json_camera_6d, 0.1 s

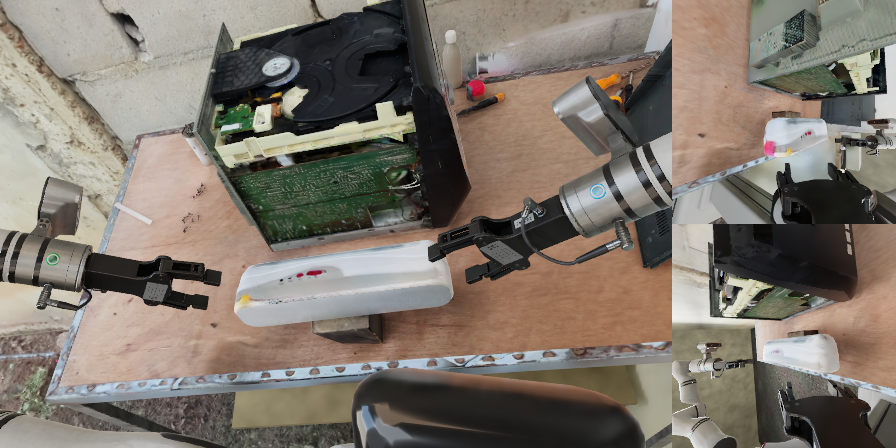R 142 45 548, -65 40 64, 75 42 51, 62. L -171 85 611, 90 23 36, 43 -55 -72, 63. Camera 689, -24 -56 -79
{"right": {"position": [0.142, 0.045, 0.548], "rotation": [0.062, -0.814, 0.578, 0.755, 0.417, 0.506], "gripper": 0.062}, "left": {"position": [-0.171, 0.085, 0.611], "rotation": [-0.035, -0.806, 0.591, 0.428, -0.547, -0.719], "gripper": 0.063}}

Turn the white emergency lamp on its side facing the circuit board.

{"done": true}
